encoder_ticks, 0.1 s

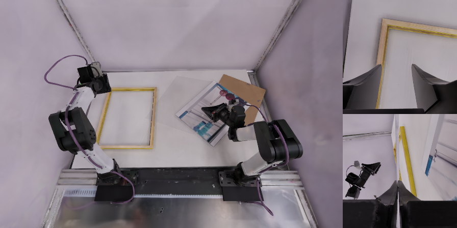R joints 6 93 22 55 -29 81, 350 -152 119, 78 58 -24, -17 -17 -97, 1. L joints 15 102 77 -16 6 3, 470 419 159, 76 10 -64, 15 -99 3, 49. Camera -120 10 856, 51 3 -86, 1 -100 -3
2115,3102,2295,2676,1716,2964,1,2223,3208,2929,1867,2115,2086,49

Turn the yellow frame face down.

2242,3174,2358,2715,1725,2965,0,2211,3218,2965,1825,2062,2064,50
